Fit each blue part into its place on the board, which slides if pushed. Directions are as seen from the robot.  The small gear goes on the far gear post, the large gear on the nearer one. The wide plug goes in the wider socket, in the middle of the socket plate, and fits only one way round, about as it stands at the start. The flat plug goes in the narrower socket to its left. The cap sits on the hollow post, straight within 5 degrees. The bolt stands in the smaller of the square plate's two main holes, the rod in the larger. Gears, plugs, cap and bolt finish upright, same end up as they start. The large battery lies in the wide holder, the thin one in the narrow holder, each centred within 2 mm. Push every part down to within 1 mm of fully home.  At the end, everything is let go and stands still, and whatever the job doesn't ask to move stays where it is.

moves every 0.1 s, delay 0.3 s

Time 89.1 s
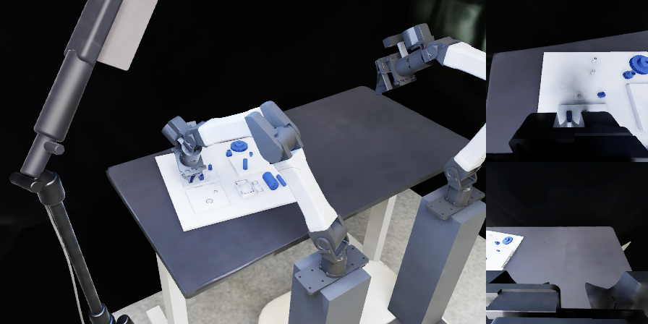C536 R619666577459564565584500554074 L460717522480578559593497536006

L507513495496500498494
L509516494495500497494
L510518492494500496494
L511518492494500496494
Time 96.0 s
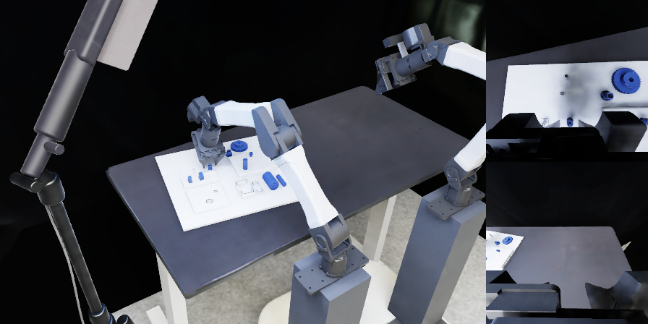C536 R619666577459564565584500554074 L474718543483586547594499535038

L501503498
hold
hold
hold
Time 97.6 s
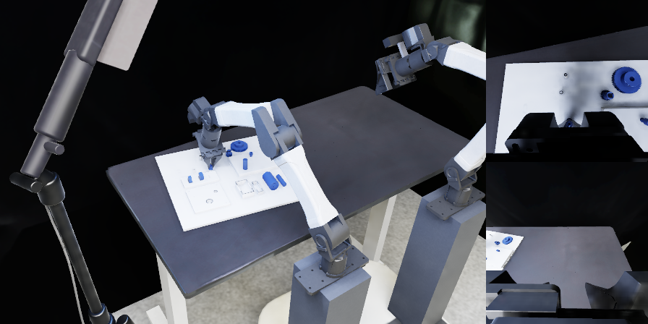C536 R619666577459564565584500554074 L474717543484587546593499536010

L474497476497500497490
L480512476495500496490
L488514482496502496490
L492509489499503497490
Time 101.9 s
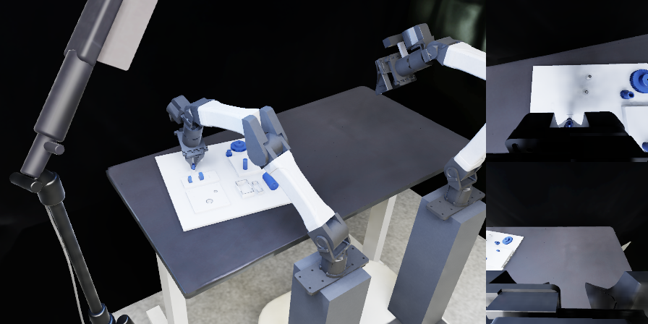C536 R619666577459564565584500554074 L461715537483587547593499536010

L501502499
hold
hold
L500502499
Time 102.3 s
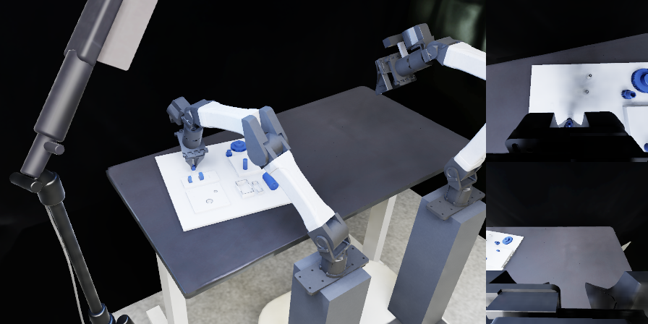C536 R619666577459564565584500554074 L461715537483587546593499536010

L499504500
L500507499
L502509498498500499490
L502511496
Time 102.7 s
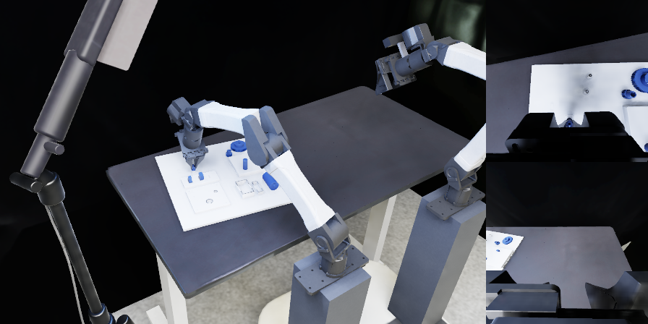C536 R619666577459564565584500554074 L461716537483587547593499536010

L503512495497500498490
L504514495496500498490
L504515494496500497490
L505517493495500497490
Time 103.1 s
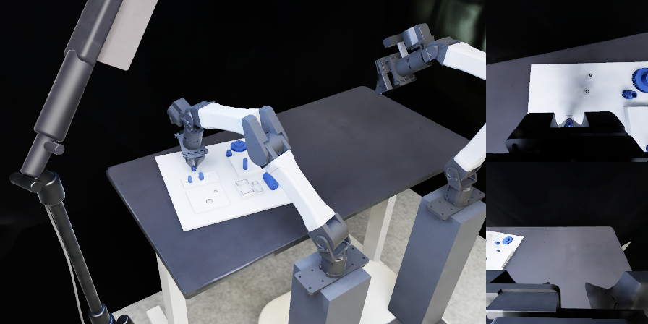C536 R619666577459564565584500554074 L461716537482587547593499536010

L506520492495500496490
L507523491494500496490
L507525490494500495490
L508527490493500495490
L509529489493500494490
L510532487492500494490
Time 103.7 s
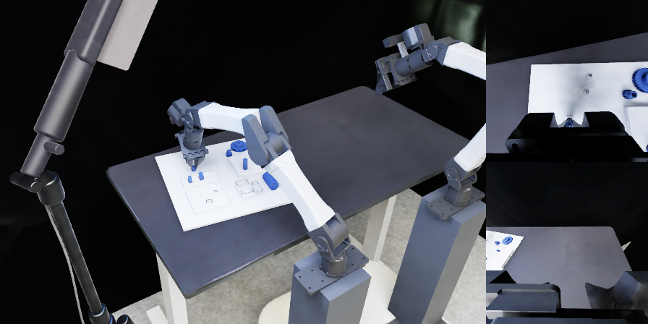C536 R619666577459564565584500554074 L461716537482586547593499536010

L511534486492500493490
L512537485491499493490
L513538485490499492490
L500500500500500500490
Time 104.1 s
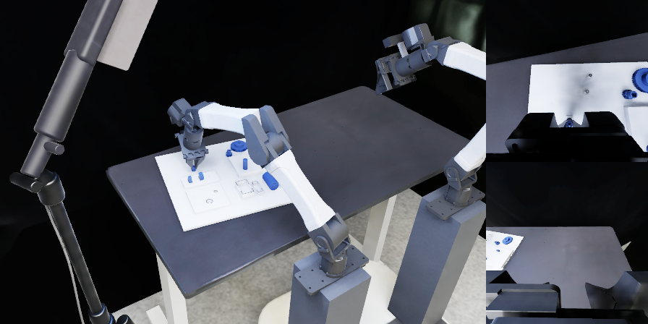C536 R619666577459564565584500554074 L461716537482586547593499536010

hold
hold
L500502499
hold
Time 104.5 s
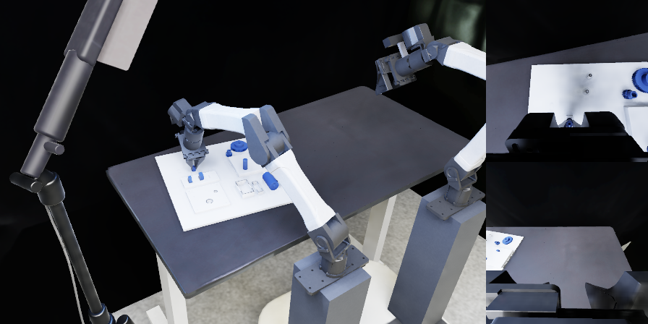C536 R619666577459564565584500554074 L461716537482586548593500536010

L500501499
L500500499499500500519
L500499499499500500519
L500486499499500500518
L500473499
L508461505502500501500
L516459509504500501500
L533476513503500499511
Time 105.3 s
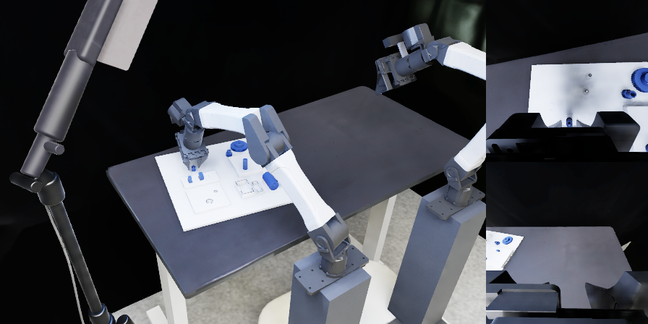C536 R619666577459564565584500554074 L461713538481586548593500536028

L543487519504500499511
L544497523505500500506
L539502527507499501500
L532501530509498503500
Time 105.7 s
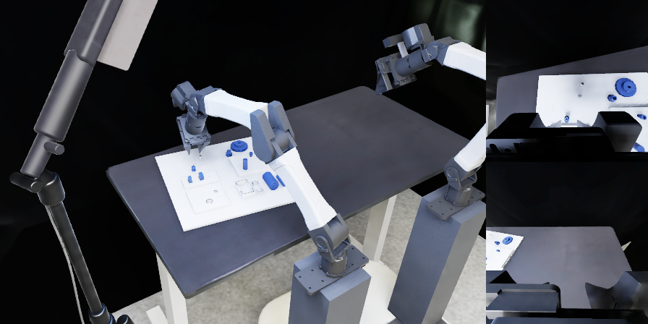C536 R619666577459564565584500554074 L467701541480583552593501535041

L527499529510497504500
L526500531510497505500
L525502532511497505500
L523504530510497505500
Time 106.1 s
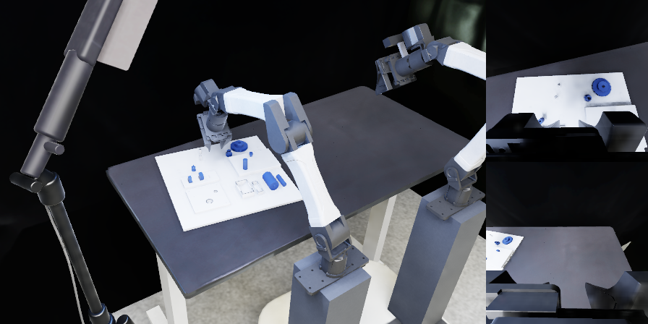C536 R619666577459564565584500554074 L483704549481580557594498533038

L514510524509497504500
L505512519508497504500
L499512514507497504500
L498511512506497503500
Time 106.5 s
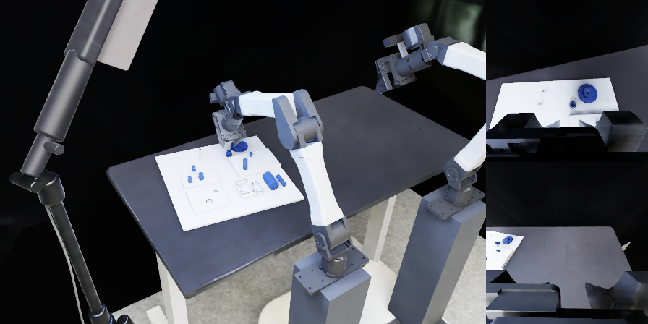C536 R619666577459564565584500554074 L491707555480576562595499533038

L497506509505497502500
L497506509504498501500
L498508509
L498512508
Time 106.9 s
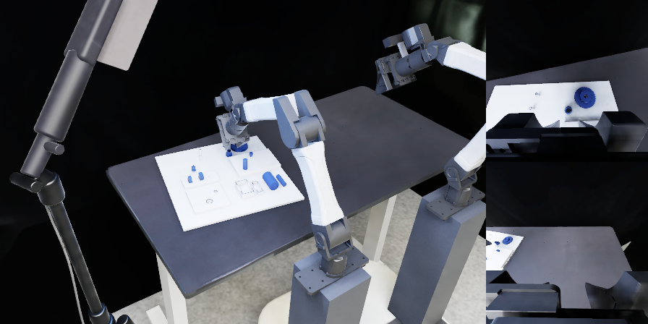C536 R619666577459564565584500554074 L491710558476572566594499534038

L499516507
L499519507
L499522507
L499523506
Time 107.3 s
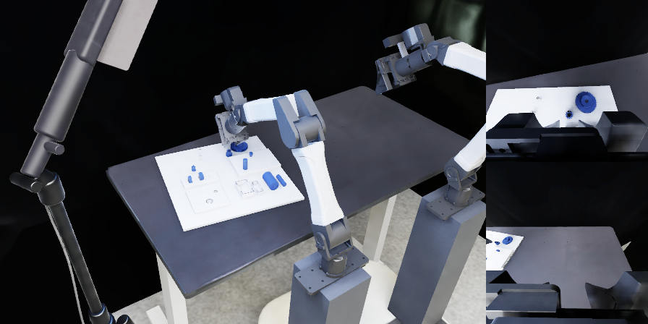C536 R619666577459564565584500554074 L490708560475569568594500535038

L500521505
L500517505
L500515505
L500514505
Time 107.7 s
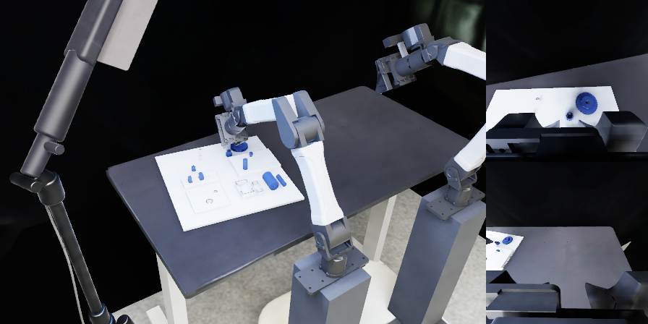C536 R619666577459564565584500554074 L490710560475569568594499535038

L500515505
L501513504
L501509502
L500502501
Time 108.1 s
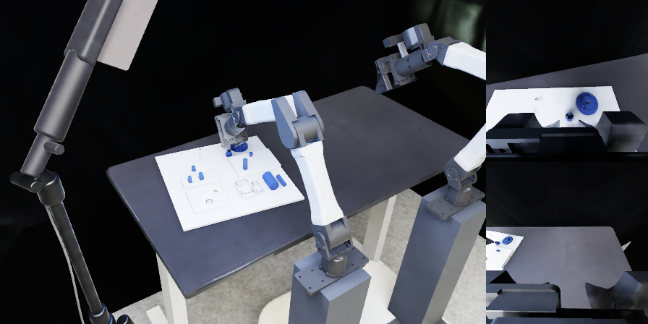C536 R619666577459564565584500554074 L490713561475569568594499535038

L499497501
L498497501
L499498500
hold
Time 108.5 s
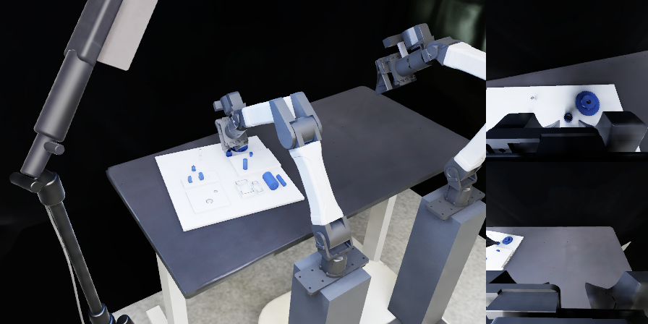C536 R619666577459564565584500554074 L490714561476570567594499535038

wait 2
L499501501
L498503502
L497505503
L497508504
L497510502
L498511501
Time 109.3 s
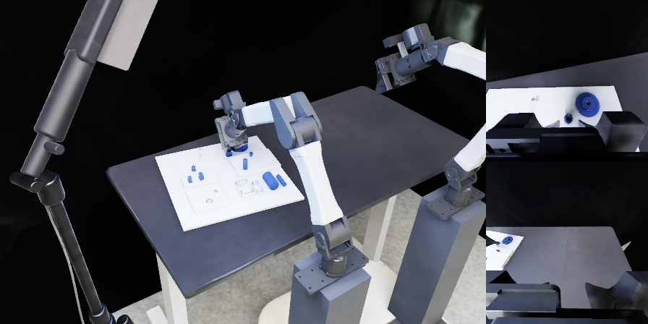C536 R619666577459564565584500554074 L490714562475570567593499535038

L499508501
L499506500
L499505500
L499504500
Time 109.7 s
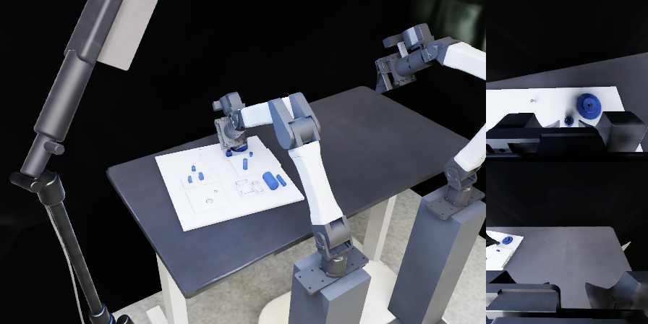C536 R619666577459564565584500554074 L489716563475570567593499535038

L499505499
L500505499
L500505499
L500504499
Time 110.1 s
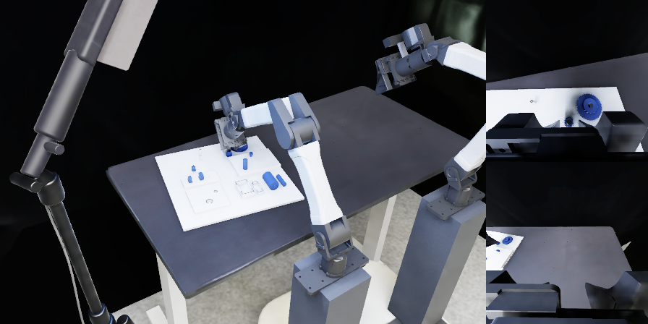C536 R619666577459564565584500554074 L489716563475569567593499535038

L500502499
hold
hold
hold
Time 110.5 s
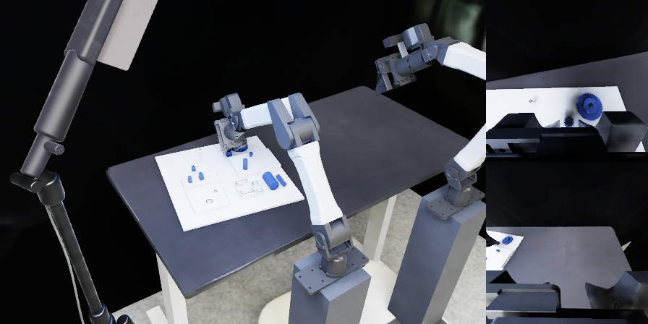C536 R619666577459564565584500554074 L489717563475570567593499535038

L500500499500500501461
L500500499499500501461
L500501499499500501475
L500501499499500500488
L501501499499500500488
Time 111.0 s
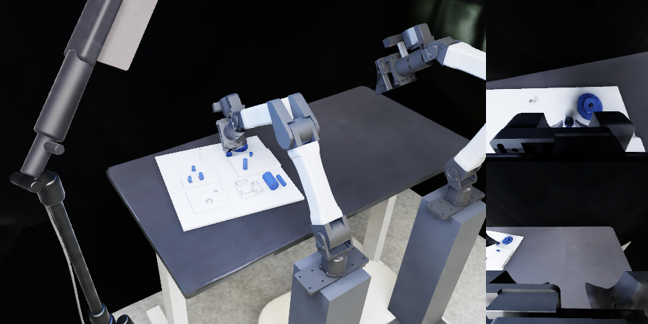C536 R619666577459564565584500554074 L489717563475570567593499536012

L501501499499500500488
L500487499
L500474499
L495457500
L489443500
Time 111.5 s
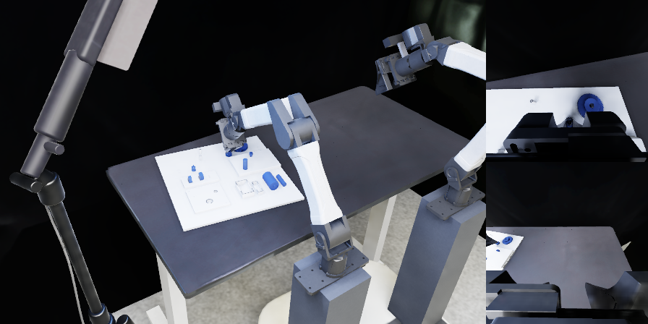C536 R619666577459564565584500554074 L489717563475570567593500536012

L477448499
L469461496
L466481490497500498490
L465508487494501496490
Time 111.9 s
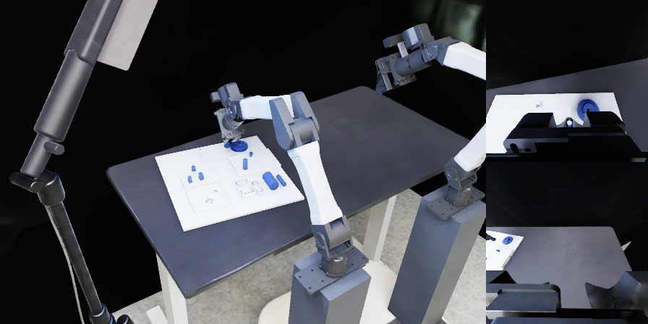C536 R619666577459564565584500554074 L486702566473568568593501536012

L471524487492502494490
L477526491493503494490
L488518493495503494490
L495514495497504496490
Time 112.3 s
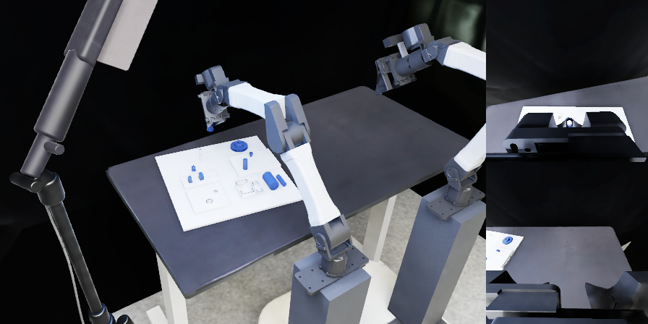C536 R619666577459564565584500554074 L471695566469566569592503539012

L498512497499504497490
L497513499500503498490
L497515501500503498490
L496514500
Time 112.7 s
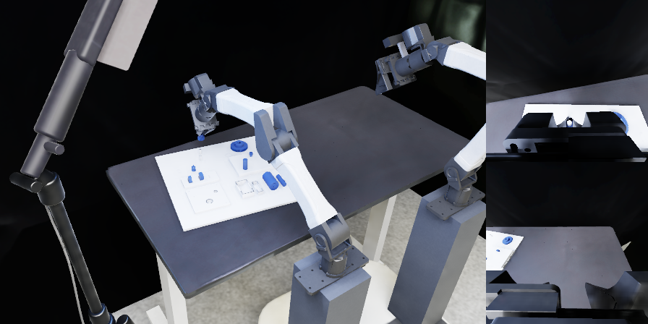C536 R619666577459564565584500554074 L466701564471570566592502538012

L496513500
L497509501
L498509502
L500511501
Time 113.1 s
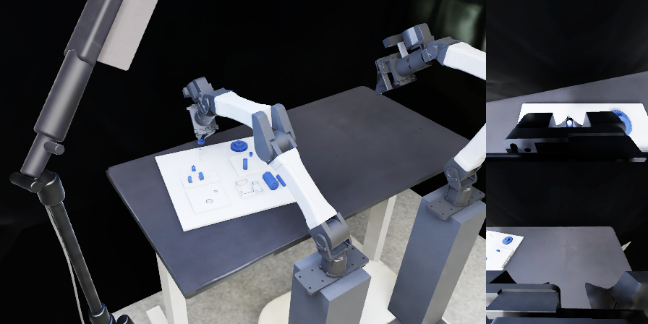C536 R619666577459564565584500554074 L465705564473571565593501538012

L500512501
L500508500
L500504501
L500502501
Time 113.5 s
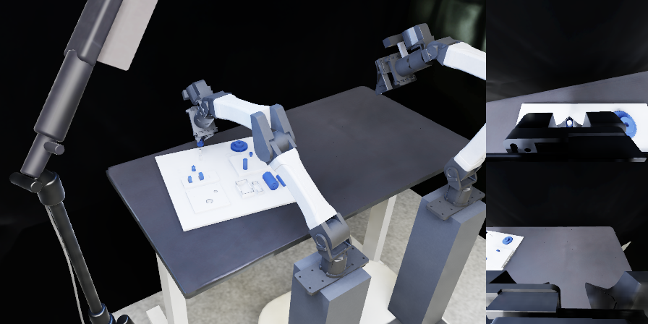C536 R619666577459564565584500554074 L465708564473571565593501538012

hold
hold
hold
hold
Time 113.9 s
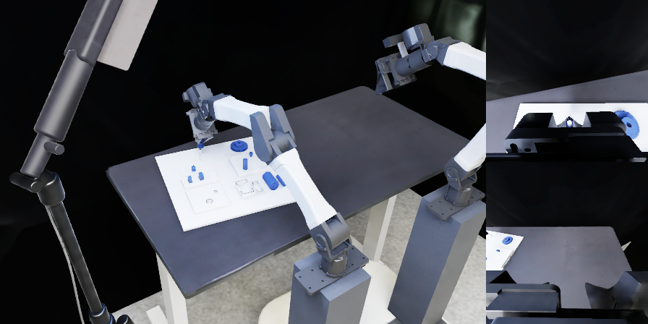C536 R619666577459564565584500554074 L465709564472571565593501538012

hold
L499497500
L500497501
L500497501
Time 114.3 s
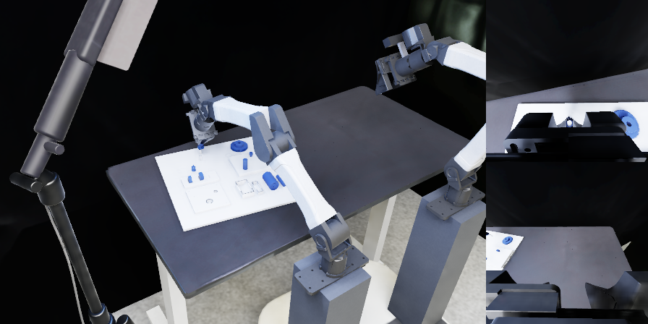C536 R619666577459564565584500554074 L465710564474571566593500536012

L500497501
L500497501
L500497501
L500497501
L500497501
L500497501
L500497501
L500497500
L499497500
L499498500
L500498500
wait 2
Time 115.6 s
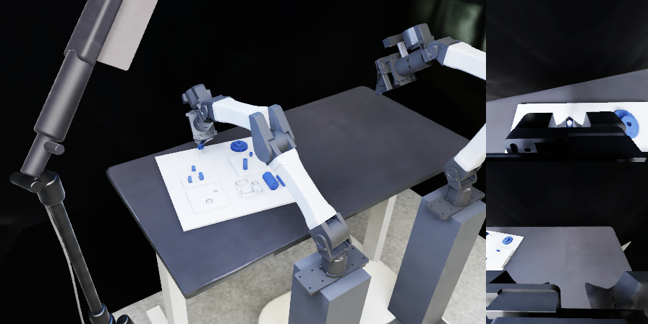C536 R619666577459564565584500554074 L465709564474570566593500536012

hold
L500502502
L501504504
L500506504
L498509503
L498513502
L499515502
